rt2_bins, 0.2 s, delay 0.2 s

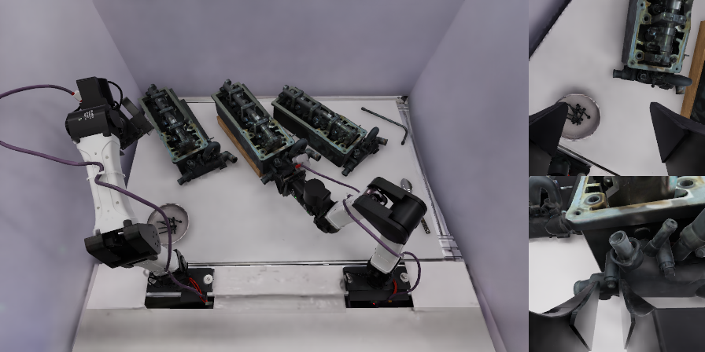R 325 -5 105, 83 56 -9, 54 -83 -17, 22. L 318 404 311, 55 26 -80, 63 -75 19, 86. Camera -169 40 963, 49 0 -87, -1 -100 -1

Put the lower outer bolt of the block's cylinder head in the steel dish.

0 128 127 128 124 126 128 255 128 128 128 128 128 128 2
